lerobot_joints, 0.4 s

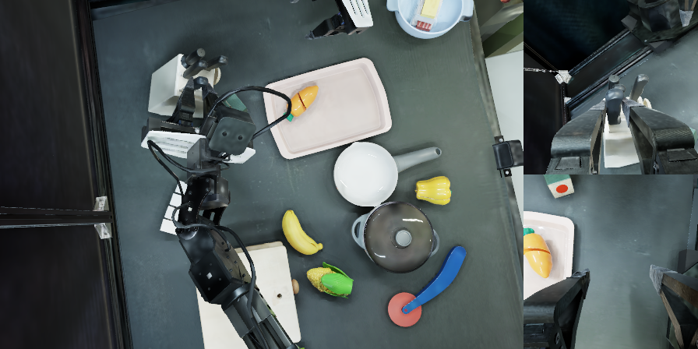R joints 29 -19 56 -37 73 125, 32 -278 106, 61 8 -79, 20 -98 6, 60. L joints 29 32 -6 80 -34 -37, 214 -158 189, -10 -96 -28, -84 23 -49, 14. Camera 152 42 776, -2 -10 -99, -99 15 0
{"right_j1.pos": 29.1, "right_j2.pos": -18.7, "right_j3.pos": 55.5, "right_j4.pos": -36.8, "right_j5.pos": 72.8, "right_j6.pos": 125.2, "right_grip.pos": 100, "left_j1.pos": 28.8, "left_j2.pos": 31.6, "left_j3.pos": -6.5, "left_j4.pos": 80.2, "left_j5.pos": -34.3, "left_j6.pos": -36.6, "left_grip.pos": 24}

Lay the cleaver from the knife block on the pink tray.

{"right_j1.pos": 29.1, "right_j2.pos": -18.7, "right_j3.pos": 55.5, "right_j4.pos": -36.8, "right_j5.pos": 72.8, "right_j6.pos": 125.2, "right_grip.pos": 100, "left_j1.pos": 26.2, "left_j2.pos": 23.9, "left_j3.pos": -4.9, "left_j4.pos": 87.9, "left_j5.pos": -31.5, "left_j6.pos": -46.5, "left_grip.pos": 0}
